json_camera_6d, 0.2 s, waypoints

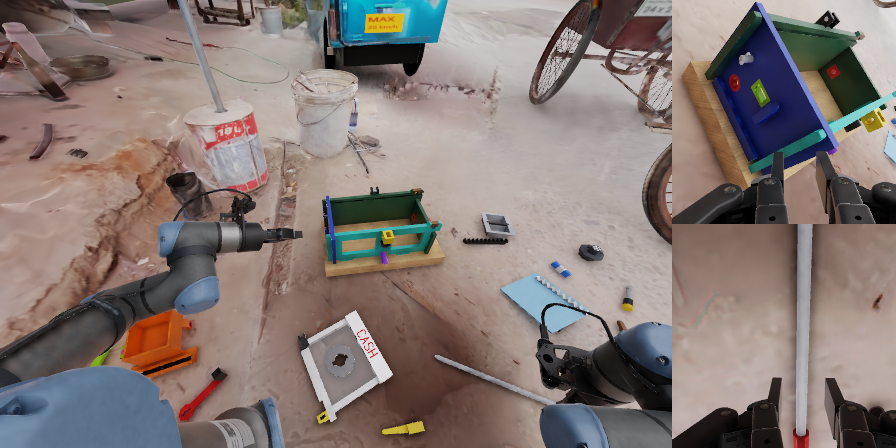R 509 386 527, 18 70 69, 39 -69 61, 31. L -118 33 688, 75 0 66, 66 -16 -74, 24. Camera 750, -3 -66 -75
{"right": {"position": [0.509, 0.386, 0.527], "rotation": [-0.904, -0.152, 0.400, 0.386, -0.693, 0.609], "gripper": 0.031}, "left": {"position": [-0.118, 0.033, 0.688], "rotation": [-0.106, -0.987, 0.118, 0.656, -0.158, -0.738], "gripper": 0.024}}

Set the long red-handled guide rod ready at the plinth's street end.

{"right": {"position": [0.520, 0.389, 0.525], "rotation": [-0.880, -0.083, 0.467, 0.385, -0.701, 0.600], "gripper": 0.032}, "left": {"position": [-0.118, 0.033, 0.688], "rotation": [-0.106, -0.987, 0.118, 0.655, -0.159, -0.739], "gripper": 0.024}}
